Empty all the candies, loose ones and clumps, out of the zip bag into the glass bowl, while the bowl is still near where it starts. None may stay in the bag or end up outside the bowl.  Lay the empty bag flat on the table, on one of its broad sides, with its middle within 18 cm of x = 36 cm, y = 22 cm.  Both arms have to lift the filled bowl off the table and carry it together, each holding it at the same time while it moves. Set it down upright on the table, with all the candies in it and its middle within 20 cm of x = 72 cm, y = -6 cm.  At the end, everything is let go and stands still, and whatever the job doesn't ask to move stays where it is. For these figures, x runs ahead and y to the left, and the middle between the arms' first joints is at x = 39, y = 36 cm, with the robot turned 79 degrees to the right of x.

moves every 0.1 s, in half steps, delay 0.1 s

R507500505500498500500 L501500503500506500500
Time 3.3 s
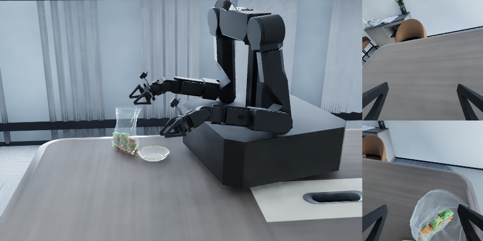C520 R441656740411536472469499595099e555655782 L481657630413537468479530593099e600651649

R513502511500496500500 L499496504500512500500
R532502524501490498500 L502496505498524499500
R548508538505486498500 L505496504496534499500
R540510542512486496500 L508500501496536499500
R524510528515484493500 L507502505497536501500
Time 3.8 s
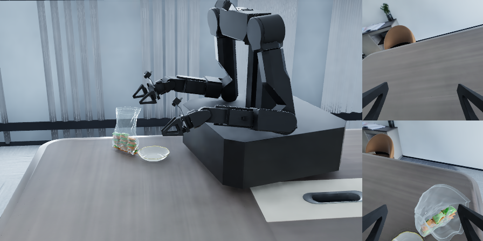C520 R447657741415538463459499591099e558653789 L481655633407535487497528596099e603648641

R509502512517484493491 L501514503501534503500
R504502506517484493491 L495520502504532506500
R505504498517482493491 L490528503508532507500
R504502495517482493500 L484526503511532510500
R499496496515482495493 L484530498511530510500
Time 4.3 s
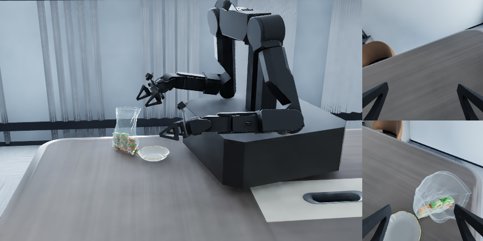C520 R452661743426551457445490583088e556650799 L481658638405526519526524594099e604641629

R498494495515482495495 L485534499512528508500
R499498497517482493493 L485534499512528508500
R499498496517482495500 L485532499511530510500
R497498497517484495493 L482534496507530509500
R499502496515484493495 L483536494508528507500
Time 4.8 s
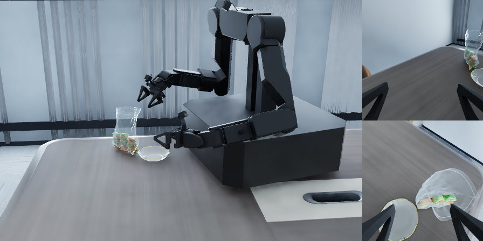C520 R454662742437563455432484571077e548648806 L479663642413508548549518585099e594638620

R498502495515482493493 L484534496510528508500
R497504497515482493500 L485536495510528508500
R492504504510490495500 L486528491504516501500
R492504504510492495495 L486526491502512501500
R499508502511490493495 L493516502506518508500
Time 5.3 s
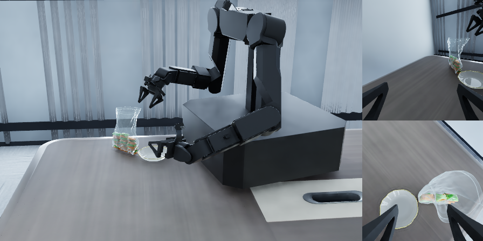C520 R456663740448572454422481559068e540645810 L477668643426494567565516574099e578634615

R496504499510490495500 L484522503505518504500
R492502504505496498500 L485512501502510501500
R493504502505496498500 L489514502502510501500
R497506503508494496500 L494514504505514504500
R495504502510492495500 L483516505503516503500
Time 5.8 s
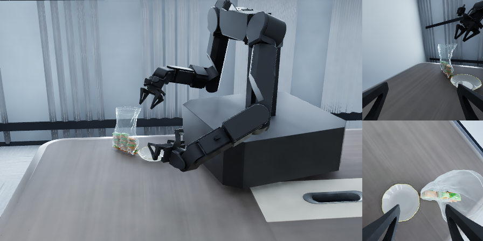C520 R457664740454577456417480552064e536644811 L476671645436485576574517565099e568631614

R493502502510492497500 L483514505502516505500
R490502503504496499500 L488510498499508502500
R492502506 L491510495
R494502506 L498504495
R494502506 L497500497
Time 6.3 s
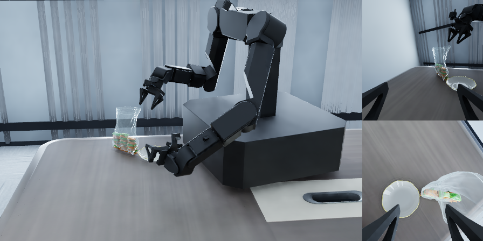C520 R457665739458580457414480547064e533643812 L475673646443481580578517560099e558629615

R494502506 L497500497
R494500504 L497498497
R496498501 L497498497
L497498497
L496498499
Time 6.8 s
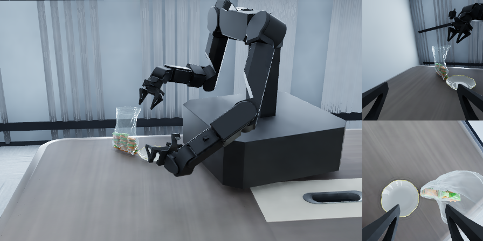C520 R457665740458580458414480547064e533643812 L475673646443482580579517559099e558629615

hold
hold
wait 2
R493510495500498500489
R488520492500498500489
R476538485503498499482
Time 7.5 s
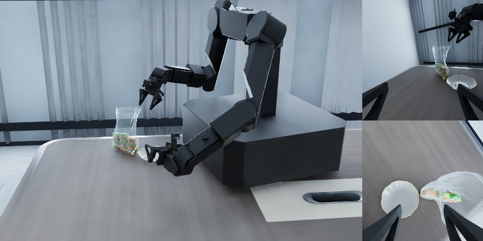C520 R456666739458580457414480547056e532643812 L474673646443482580579517559099e557629615

R469552478503498499489
R470556472501498498493
R480556467
R489546471
R494534476
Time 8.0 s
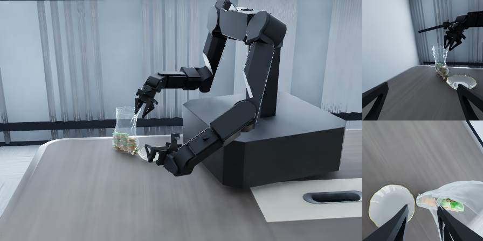C520 R449676735458580457413479545041e526643808 L474673646443482580579517559099e557629615

R499520485499500497460
R507512487499500497460
R508510488499500497474
R508508488499500497485
R508508488499500497485
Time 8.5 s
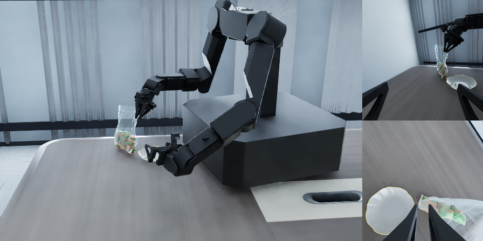C520 R447678734459580457413479545016e525644806 L474673646443482580579517559099e557629615

R508508488499500497485
R508492490
R506476494
R503434492
R496396492495500502490
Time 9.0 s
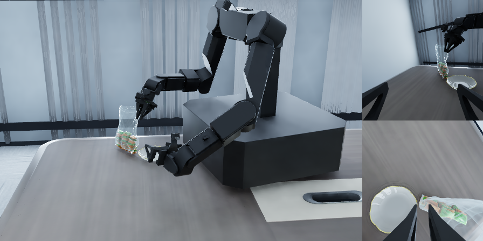C520 R449678734462583459412482545016e525644805 L474673646443482580579518559099e557629615

R483378475480500501490
R475380463472502496490
R480414461471504487490
R487438459467506484490
R488452462468506482490
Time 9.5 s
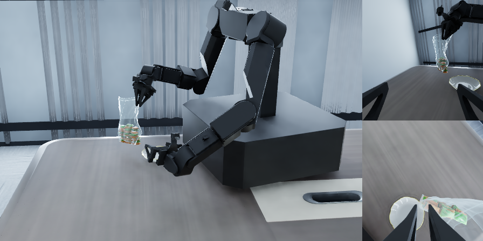C520 R449658726471578444412501547016e520644801 L474673646443482580579518559099e557629615

R489456466471506481490e474492491
R485452465471506481490e467488497
R489454466474502482490
R487454470474504482490
R489456464471504481490
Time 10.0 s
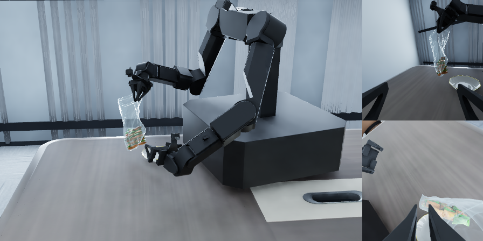C520 R449649716484566426417531546016e515644796 L474673646443482580579518559099e557629615

R491452459467504480490e478494486
R488450464469506480490e475490493
R490456469476502483490
R489456471473504482490
R491454461469504480490
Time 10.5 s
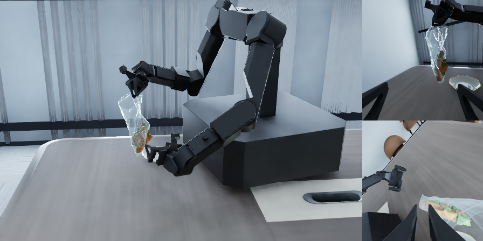C520 R448641706493547412428559537015e512644791 L474673646443482580579518559099e557629615

R492450457467504480490e487500472
R488448462469504480490e485498478
R491454465473502482490
R493458468473504482490
R494458468474504484490
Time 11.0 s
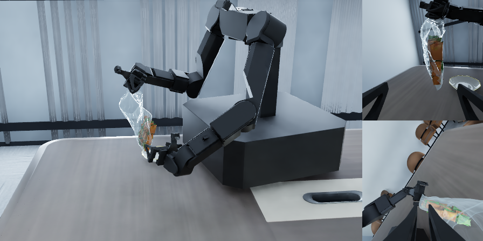C520 R448632696498524403444580521015e511646784 L474673646443482580579518559099e557629615

R491464484482504491490
R487470493489504496490
R491476501492502499490e490496503
R492480504493502502490e492494506
R494486506
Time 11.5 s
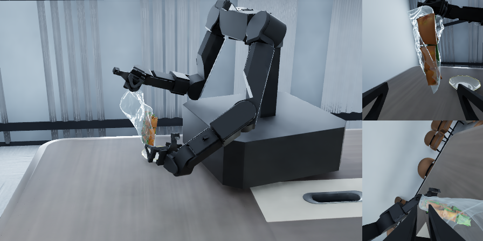C520 R447628691498513401451586513015e512647778 L474673646443482580579518559099e557629615

R494488506
R495488507
R495486507
R494490506
R496490505
R499492504
R501496503
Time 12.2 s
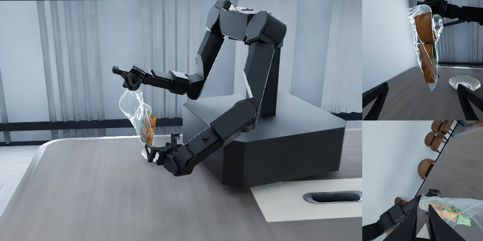C520 R446627691497513401451586513015e511646778 L474673646443482580579518559099e557629615

R501496503
hold
hold
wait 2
L495496507501502496500
L491492514503506492500
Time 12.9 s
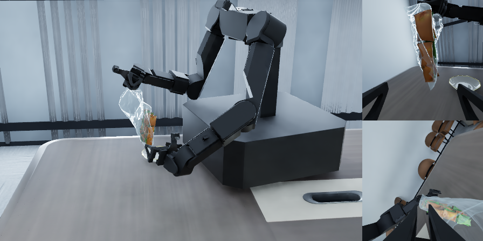C520 R447627692497513401450586512015e511646779 L474673646443483581579517559099e557629615

L479478535507514487500
L466470554509520482500
L459472568508516490500
L459478566506508496500
L472488560505502498500
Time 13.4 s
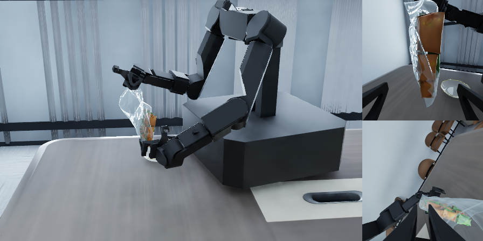C520 R447627692497513401450586512015e511646779 L468669655451487586586506550099e549627617

L473488556
L477484545506500502500
L482484538506502502500
L493488521506500502460
L495490507504498501460
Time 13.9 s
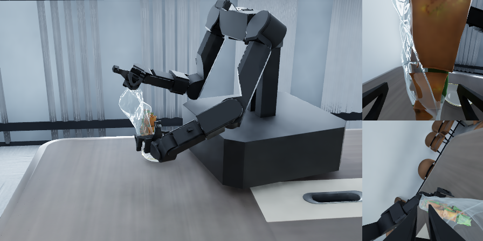C520 R447627692497513401450586512015e511646779 L463669665452488587587504549092e546629622

L499492504504498501460
L501492504506500502460
L501492504506500502460
L501496504504500501460
L501496504504500501460
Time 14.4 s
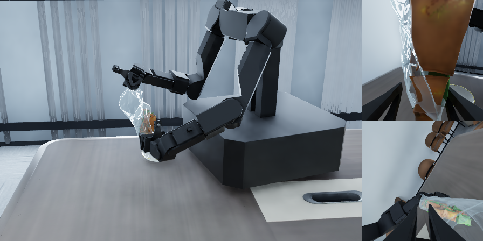C520 R447626692497512401450586512015e511646779 L463668665452487587587504549058e546629622

R498502499500500500520 L499494504
R498502499500500500520 L499494504
R498504499503500499518 L499494504
hold
hold
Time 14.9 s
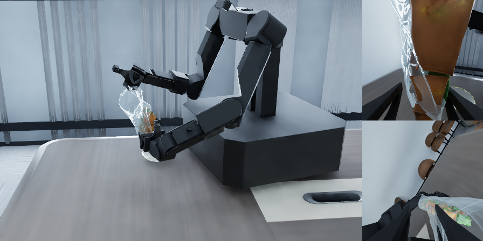C520 R447626692497512401450586512034e511646779 L462667666452486586587504549058e546629622

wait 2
R500498519
R500494536
R501494562
R502494577e512492566
R506504583e518490574
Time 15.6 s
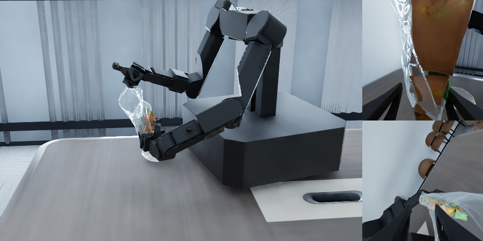C520 R446624699498512401449585511034e511646783 L462667666452486586587505549058e546629622

R506510553
R510522544507500498500 L504502499501500496490
R515536548510496495500 L508502503502500494490
R512550568513500494500 L509500503503500492490
R505538551510502495500e513482560 L511504504
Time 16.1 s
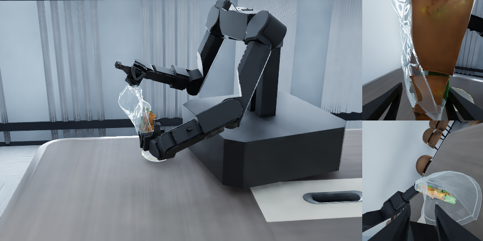C520 R447628712499518402450585516034e513643796 L462666667452486586587502549058e546629622

R509542541511500493500e508480556 L518504504505502491490
R513558541517496493500 L526504503508502484490
R514572550518498492500 L531506503507502479490
R513558534512500490500 L524508498505502487490
R512554538513500492494e509480546 L522504499505502487490
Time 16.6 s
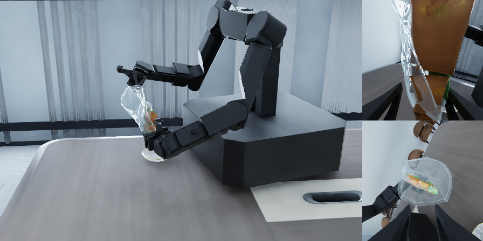C520 R448637724500528404452584525034e516639808 L467667669452487587588488547058e551632623

R512558543515498493494e505472551 L526502505507502479490
R517576559520498490500 L533500503512500479490
R514558539514500490500 L527508501507500486490e524506494
R516556533512498491500 L525508502505502487490e518500492
R515558541515498493500 L533514508501508479490
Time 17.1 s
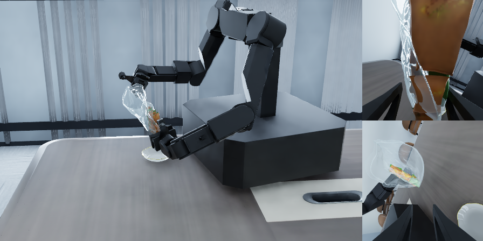C520 R450648733502538408455583533028e517635817 L472666670451487586585471544058e557636624

R513574558520500490500e505470544 L530502506510504478490
R515560541516498491500e501472539 L526508505505502485490
R515556541516498491500 L527514508504502482490e518494485
R515556541513498492500 L528504506507502479490e516486474
R519572554519498490500 L547520512500512477490
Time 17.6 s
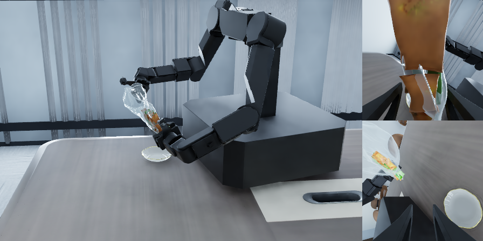C520 R451658743505549413456580542028e517630823 L476665672450487586580455540058e561636623

R516560544516500491500 L531514509504506484490
R517556542513500492494e501480522 L531514515504506484490
R517562547517498493494e498478523 L533510514506506477490
R518576562523498489500 L544514514504510476490
R514554543513500492500 L535514510502508484490
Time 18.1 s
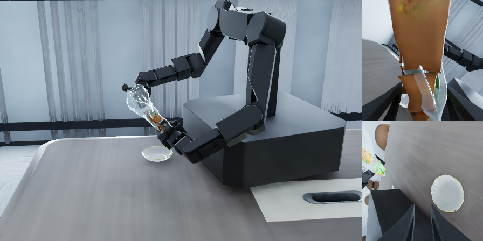C520 R453670753508559420459575551022e517626827 L481664673451489587573440533058e564633617

R518554538513500492500 L533512514504506482490
R519562547518500492500 L531504513508506477490
R521574561520500490500 L543508516506510477490
R517556547513500492500e494486511 L535512510502506484490
R518556545514500490500e492486510 L531508513504506484490
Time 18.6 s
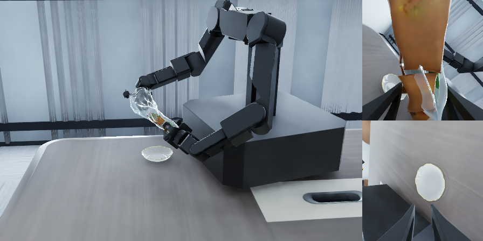C520 R454682763510568427461570560022e517624828 L487665674453492588563427527058e567630613

R518558551518498492500 L533504514507506479490
R513564558520500492500 L540506514508508477490
R507544539512500496500 L533508510505506485490
R500518519 L538508514506508479490
R496502505 L543506516512508466490
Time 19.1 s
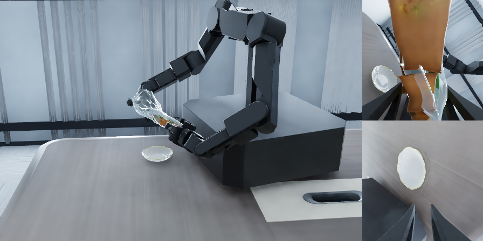C520 R458694773515575435464565567022e516623829 L492664676454492588552417520058e569627609

R496500501 L557504518513512464490
L555502518513510464490
L554500521515510465490
L555500520515510465490
Re492490504 L533524514508516467490
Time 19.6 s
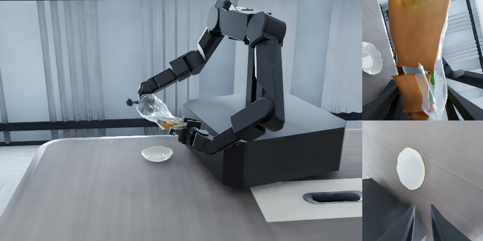C520 R458694773515575435464565567022e515623829 L500663679456494589524403505058e571623605

Re490490503 L514546507500522470490
L485568499488520479490
L456566493484516492490e463534538
R499498496 L452556491486512497490e474540542
L455548488492506499490
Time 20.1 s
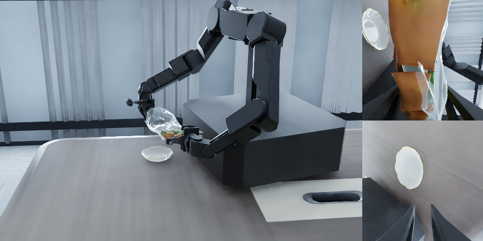C520 R458694774515576436463564567022e514621830 L501674680473504596506400506058e567625608

L479554488490508492490
L478550490490506492490
L477532492492506497490e494526530
L477522494494504500490e501528532
L474512495500496500490
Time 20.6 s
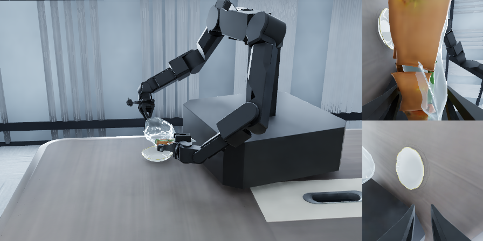C520 R458694773515575436463565567022e514621830 L495682678481511598505401512058e561630615

L496526499496502494490
L497530497493502495490
L496524501494504498490e499520525
L495522502495506496490e500524530
L483508500
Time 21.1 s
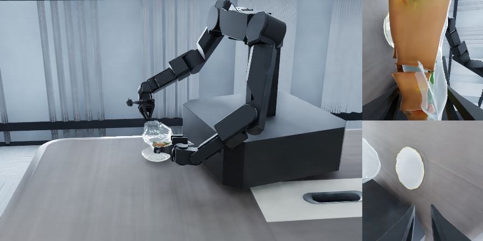C520 R458694773515575436463565567022e514621830 L493686678484514598505401515058e560634619

L500514500
L507516498
L506512500
L506512502
L506512500
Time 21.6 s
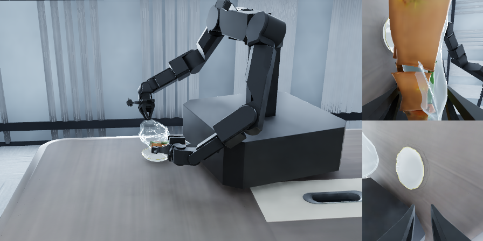C520 R458694773515575436464565567022e514621830 L491686678483513598504401514058e560635621

L506508502
L505504504
L503502503
hold
hold
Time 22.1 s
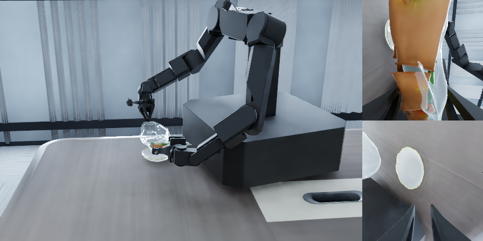C520 R458694773515575436464564567022e514621830 L492687678483514598504401515058e560635622

hold
L499506502
L500512500498502499490
L500526500494504498490
L499534497491506497490
L496536499491506495490
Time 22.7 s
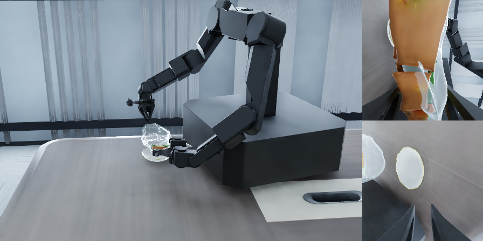C520 R458694773515575436463564567022e514621830 L493691679485516598502401516058e559636623

L491528497491506497490e476504519
L483520494492504499490e479502518
L482514491496498501490
L484500492492498499490
L485486495489498500490
